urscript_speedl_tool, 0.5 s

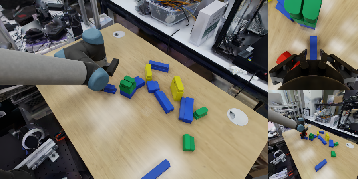R -158 627 522, 0 100 0, -28 0 -96, 52. Camera 671, 0 79 61, 100 0 0

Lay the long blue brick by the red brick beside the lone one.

speedl(in_tool([-0.001, -0.001, -0.002, 0.00, 0.00, 0.00]), a=5)
rq_move(100)
